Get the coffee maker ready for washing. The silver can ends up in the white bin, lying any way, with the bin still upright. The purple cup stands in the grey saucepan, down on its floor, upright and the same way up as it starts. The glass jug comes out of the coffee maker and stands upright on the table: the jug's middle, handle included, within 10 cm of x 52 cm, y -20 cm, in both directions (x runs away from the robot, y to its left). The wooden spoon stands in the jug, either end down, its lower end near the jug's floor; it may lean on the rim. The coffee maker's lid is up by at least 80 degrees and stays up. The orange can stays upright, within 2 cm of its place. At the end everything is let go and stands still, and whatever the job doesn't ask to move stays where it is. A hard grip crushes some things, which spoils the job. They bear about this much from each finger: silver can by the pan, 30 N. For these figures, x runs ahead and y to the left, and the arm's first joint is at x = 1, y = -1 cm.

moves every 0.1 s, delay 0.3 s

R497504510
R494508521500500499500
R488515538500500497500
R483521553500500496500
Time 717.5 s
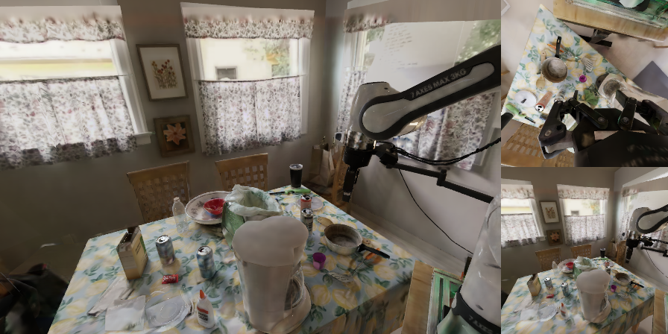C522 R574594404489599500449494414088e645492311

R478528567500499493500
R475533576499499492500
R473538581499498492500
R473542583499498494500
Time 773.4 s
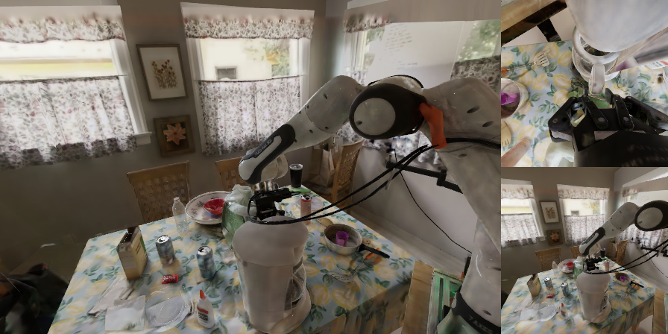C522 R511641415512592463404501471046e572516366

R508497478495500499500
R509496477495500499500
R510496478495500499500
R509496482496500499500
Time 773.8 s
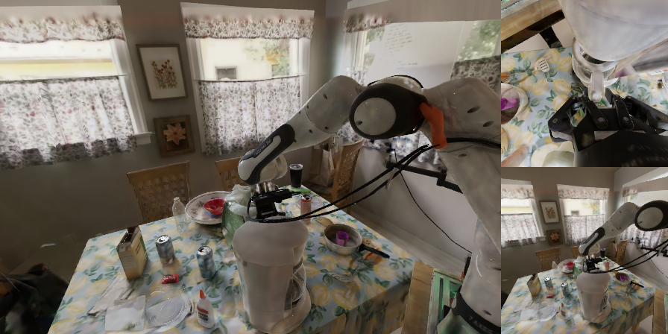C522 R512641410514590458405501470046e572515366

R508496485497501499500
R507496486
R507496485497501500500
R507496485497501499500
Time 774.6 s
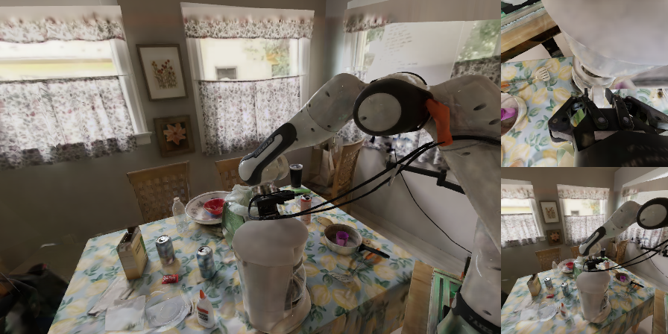C522 R514640403516587453405501470046e573514365

R504498494
R504498495
R503498495
R502499497
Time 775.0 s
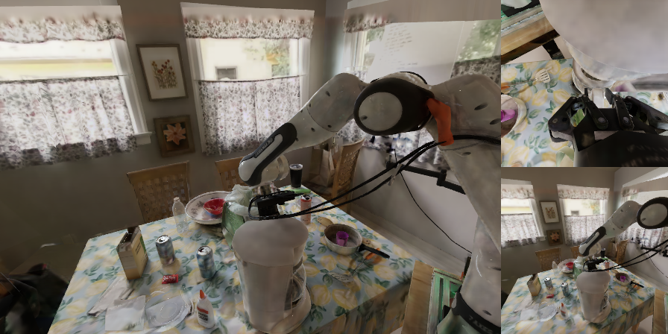C522 R515639402517586452405502470046e573514364

R501499498
hold
hold
hold
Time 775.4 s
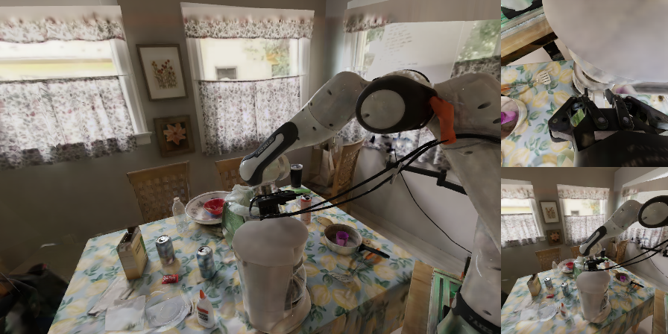C522 R516639400517586451405501470046e574513364

R499502501
R499502501
R499502501
R499502501
R499502501
R499502501
R499502501
R499502501
R499502501
R500502501
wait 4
R499501501500500500460
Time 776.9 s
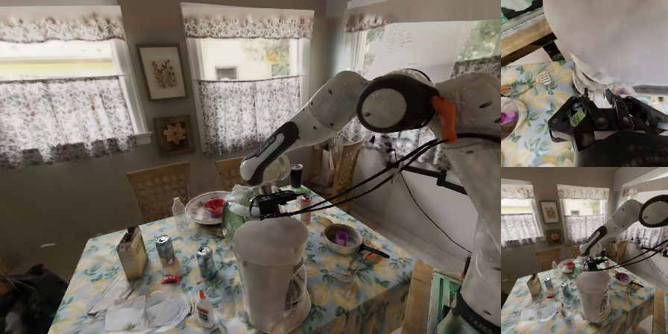C522 R516639400517586451405501470046e574512364

R499501501500500500460
R500500501500500500460
R500500500500500500467
R500500500500500500474
R500500500500500500474
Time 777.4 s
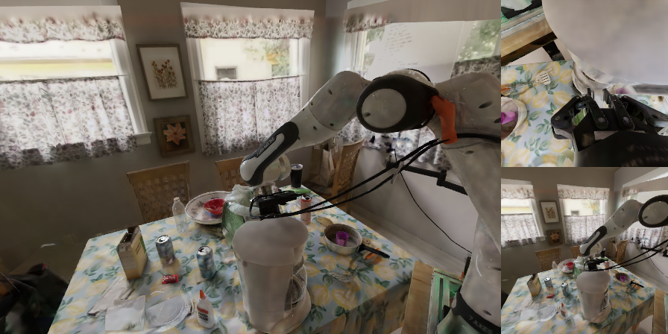C522 R516639400516586451405501470030e574512364

R500500500500500500474
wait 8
R510498508
R520495516
R534495524
R546495531499498500490
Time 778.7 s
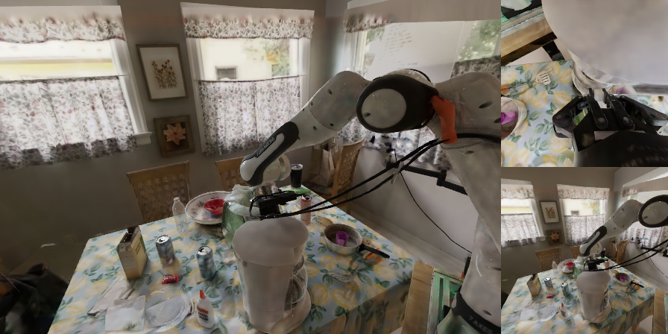C522 R516639400516586451405501470026e574512364

R554494532499497500490
R558494531499496500490
R556492526499496499490
R552489521500496499490
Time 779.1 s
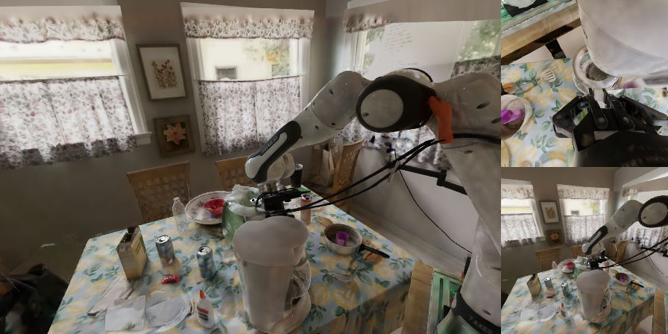C522 R522639407515586451404501472026e576512366

R546484518499499499490
R541478517499501498490
R538465523498506498490
R537453530496510497490
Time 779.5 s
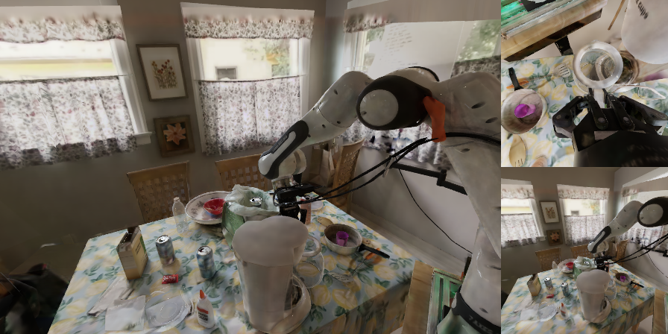C522 R536640416516586451404501472026e579512369

R534450541498512500490
R529452552500513502490
R522471550501512502490
R515489544500512502490
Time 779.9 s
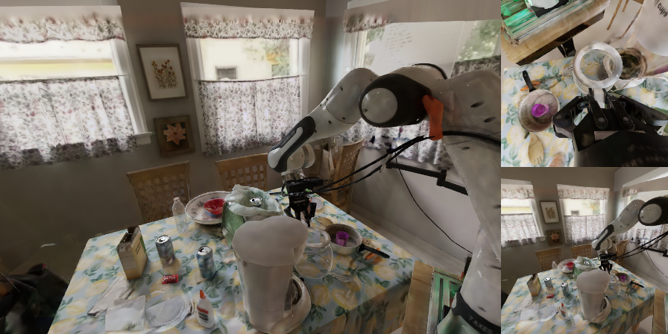C522 R546636424514585449402503479026e583511371

R507504528499508501490
R502515517498506500490
R498512508498503499490
R496505506
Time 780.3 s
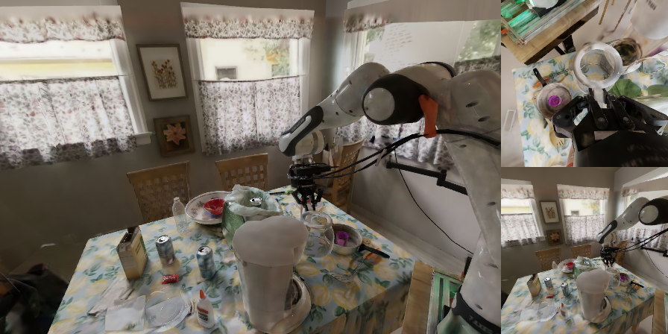C522 R554629438505587450400501491026e588511375

R496497506
R496491506
R497489505
R497489504
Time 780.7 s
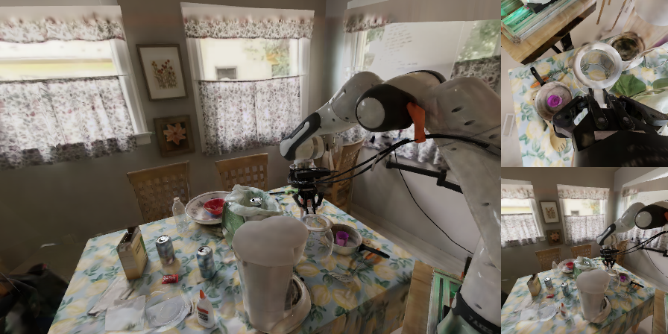C522 R555635440504586449400501494026e586515379

R498491502
R500492499
R501495498
R502497497
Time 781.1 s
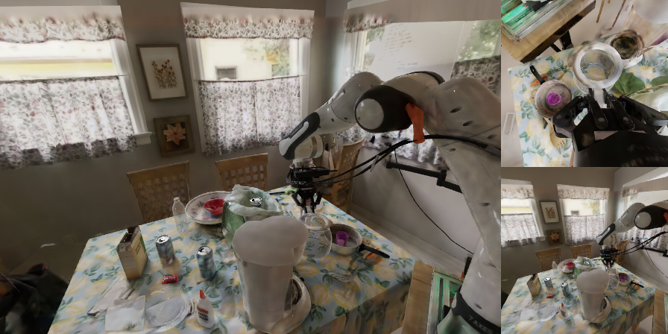C522 R554634442504586450400501494026e586516379

R501498498
R500499498
R499499498
R499499498
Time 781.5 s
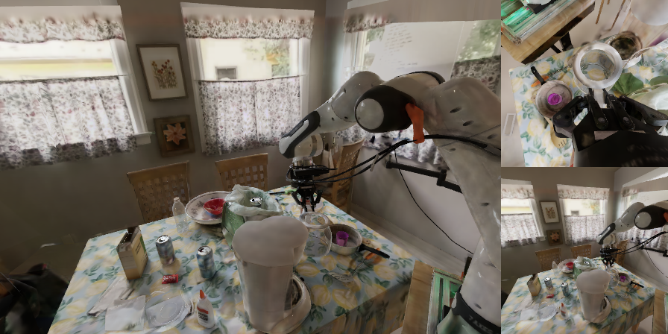C522 R554633442504586449400501495026e586516379

R499499498
hold
hold
hold
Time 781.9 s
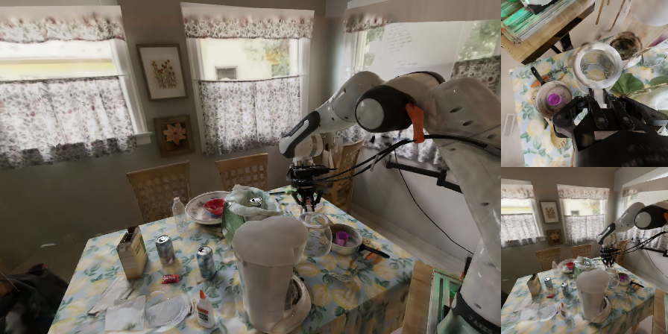C522 R554633442504586449400501495026e587516379

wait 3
R501510499
R501519499
R501530500
R500538503
R499536505
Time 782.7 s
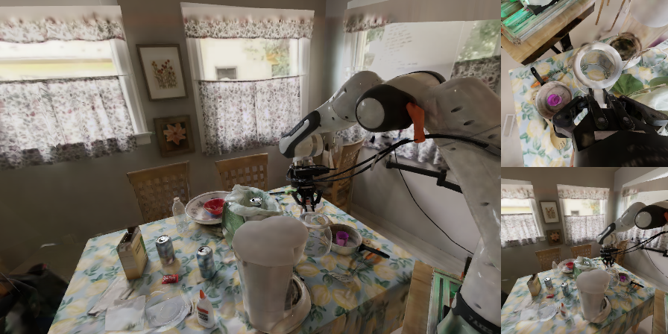C522 R554633441504585448400501495026e587516379

R499534507
R499531508
R499527508
R499524509
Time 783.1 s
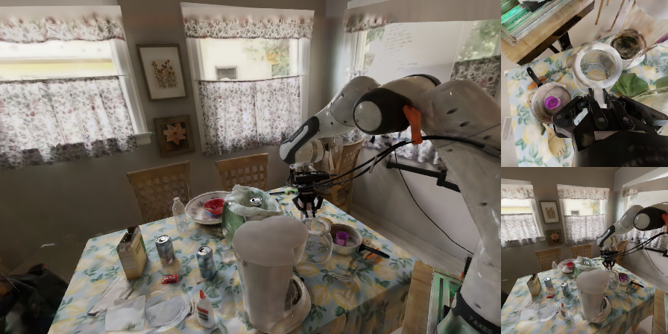C522 R554640440504585448400502496026e586517380

R498521509
R498519511
R498518513501498501490
R498518515502498501490
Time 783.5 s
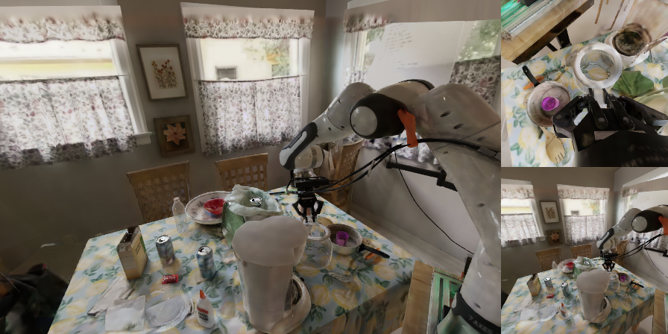C522 R555645439504585448400502497026e585520382

R498518517502497501490
R498516516502497502490
R498514514501497502490
R498512512501497502490
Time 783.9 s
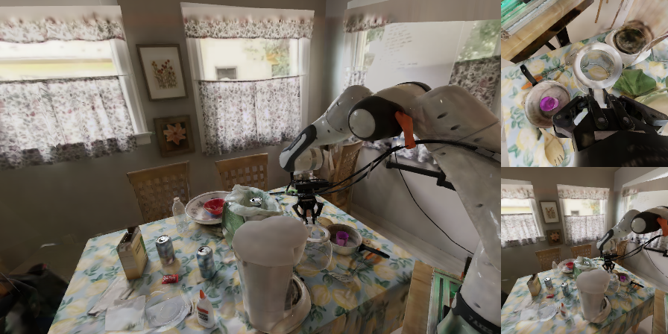C522 R555648440504585448400503497026e584521383

R498511511501497502490
R498510510501497501490
R498510510501497501490
R498509508
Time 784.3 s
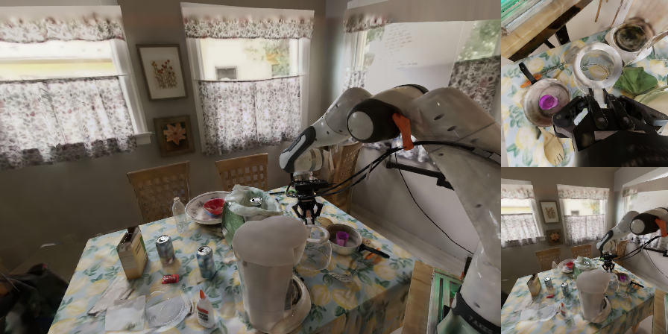C522 R555649441504585448400502497026e584523384

R499507506
R500504504
R501501503
hold
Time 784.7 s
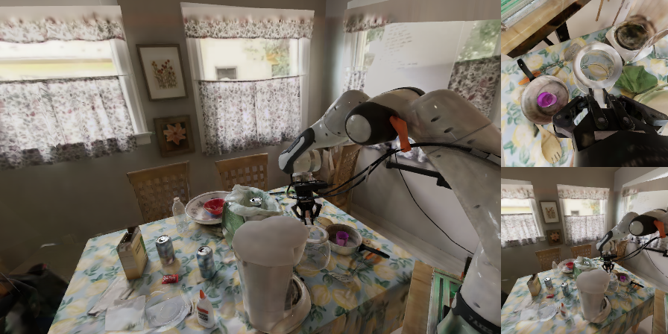C522 R554651443504585448400501495026e583524385

R501498500
R502499499
R501499498
R501499498
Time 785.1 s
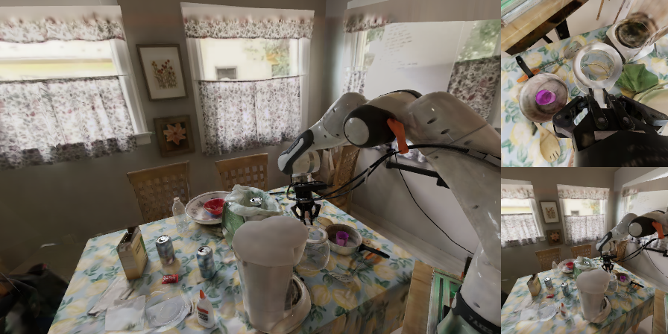C522 R554652444504586449400501494026e583526386

R501499498
R500499498
R500499498
R500499497
R500499498
R500499498
R501499498
R501499498
R501499498
R501499498
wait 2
R500498499500500501520
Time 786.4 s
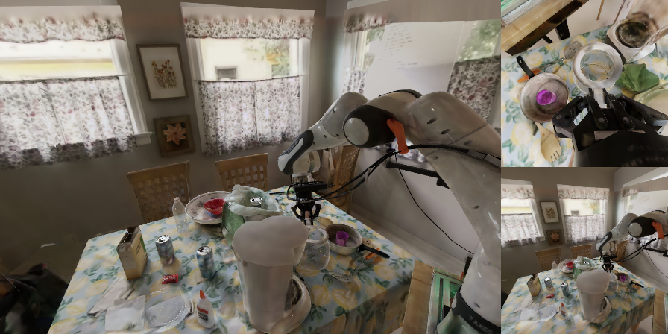C522 R554652444504586449400502494026e583526385

R500498499500500501520
R500498500500500501520
R500500500500500500512
R501503500
R501505500
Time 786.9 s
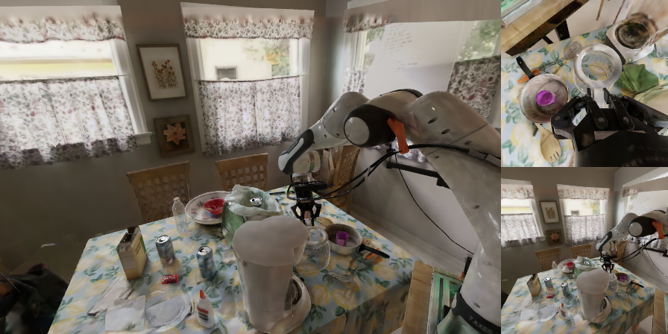C522 R554651443504586449400501495038e583525385

R501505500
R500504501
R500504502
R500503502
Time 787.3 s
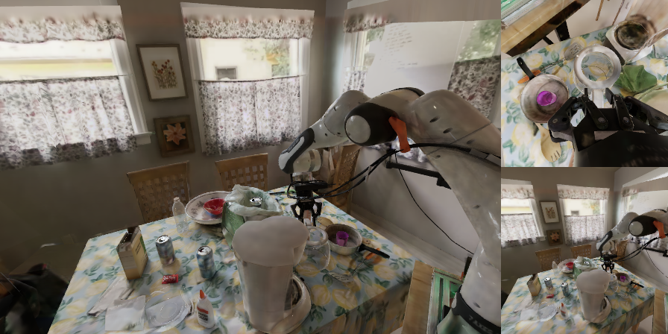C522 R554650443503586448400501495046e583525385

R500503502
R499503502
R499503503
R499502503
R498490510
R498479516
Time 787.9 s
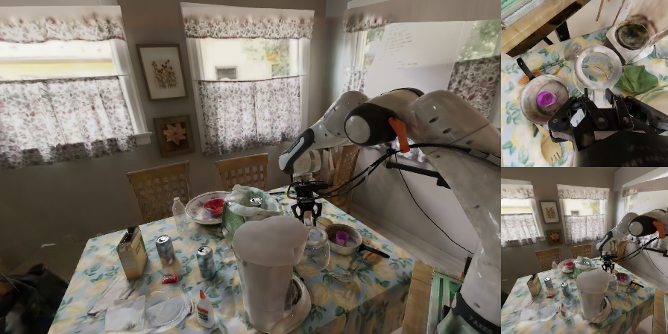C522 R554651443504585448400501495046e583525385

R499467523501499500500
R501459526500498500500
R512458531502493500500
R521461535503488500500
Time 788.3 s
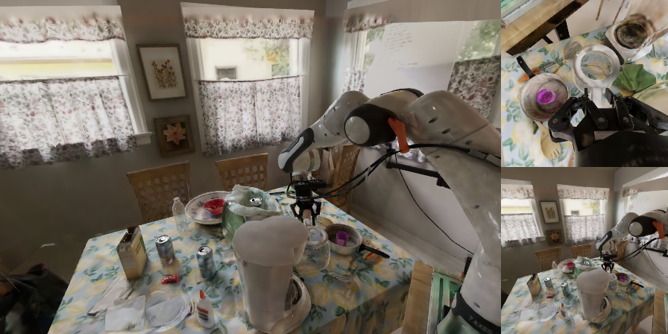C522 R553649445503586449400500495046e583525385

R539472542505483501500
R552481546506479503500
R564496546505475503500
R571509545503473504500
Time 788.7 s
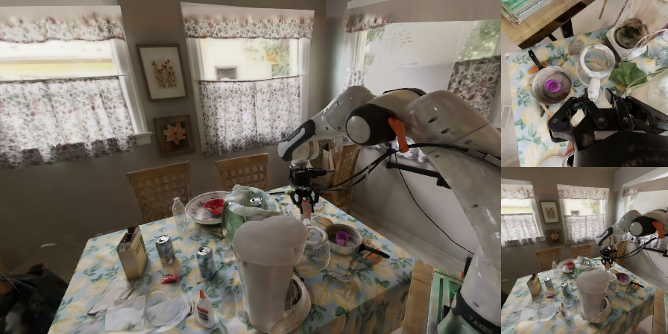C522 R555639455505588452401499488046e586525387

R571525542501473502500
R569538539500473499500
R561548534499477496500
R553553530499481493500
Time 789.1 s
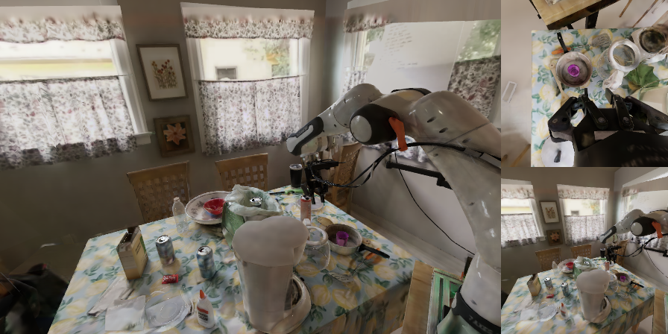C522 R573636467511590458407495465046e590527390

R541551523499485492500
R532547519500487492500
R522537514501488494500
R515528510502489496500
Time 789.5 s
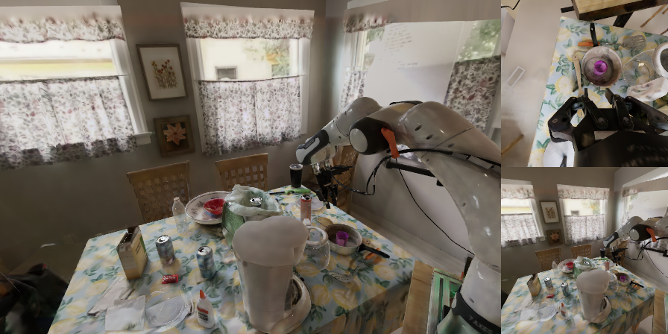C522 R592649475521589459416496446046e594536397

R509514508502492497500
R506504507502495498500
R503498506501497498500
R503496505501498498500
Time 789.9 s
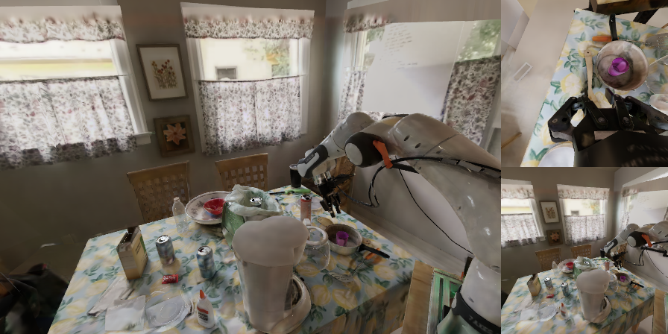C522 R598662477529587461422499438046e593545400

R503496505
R503497504
R503497503
R502498501
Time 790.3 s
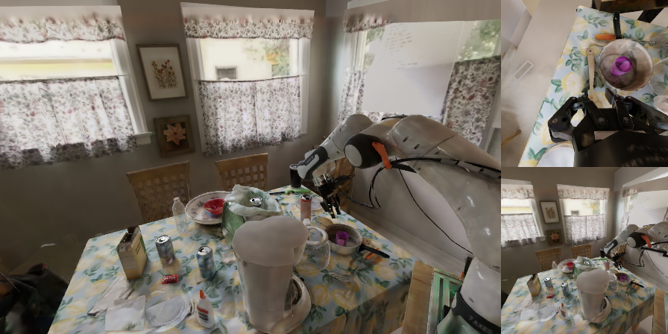C522 R599663478530588463423499436046e593546400

hold
hold
hold
hold
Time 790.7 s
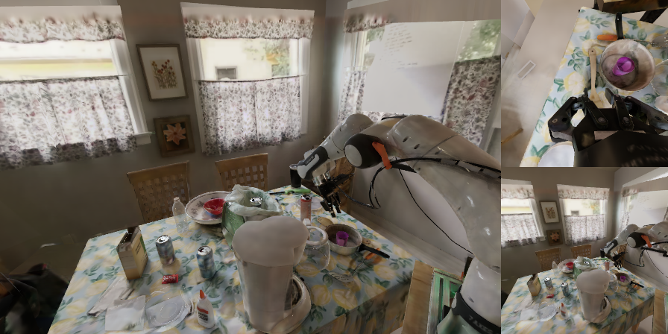C522 R599662479532588464424501435046e593546400

hold
R502512496500500500484
R504523494500500500484
R504524494500500500487
R505527494
R504526495
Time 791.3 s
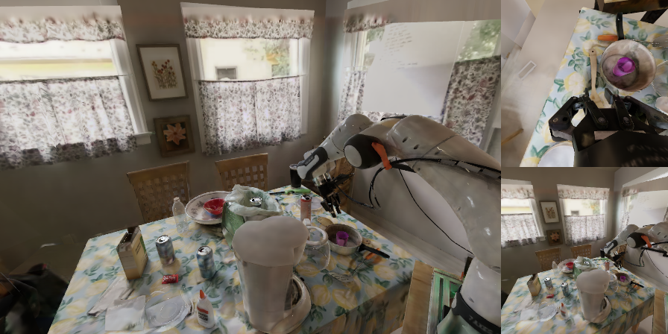C522 R600663479533587463424501435038e592546400

R504523496
R503520496
R503517497502501502500
R502511498502501502500
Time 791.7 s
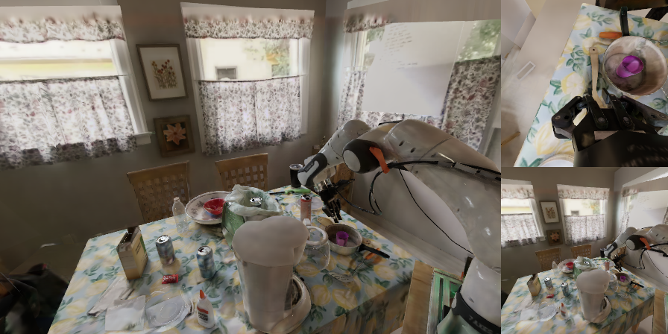C522 R601670477534586463425501434030e592550401

R501510498502501503500
R501509498502502503500
R501510497501502503500
R501512497501502503500
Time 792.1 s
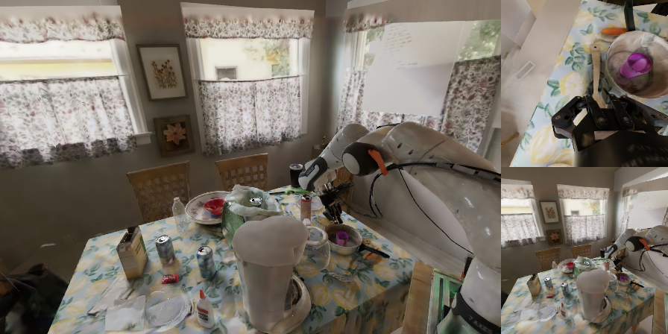C522 R602675476534586463425501434030e592552402

R500512497501501503500
R498510498502501503500
R497507498502501503500
R497505498501501503500
